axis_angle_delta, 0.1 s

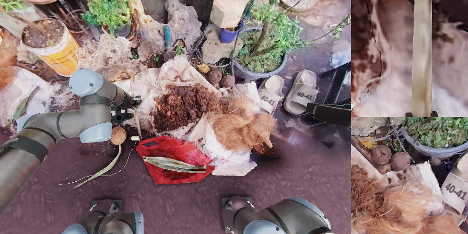R 370 -366 434, 50 0 -86, -2 -100 -1, 88. L 495 174 102, 12 -13 -98, -21 97 -15, 18. Camera 273 -17 735, 25 -1 -97, -2 -100 0

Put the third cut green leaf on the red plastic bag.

left position: -0.7 -0.3 0.6; rotation: 0.89 -0.34 0.29 0.2; gripper: 1.7
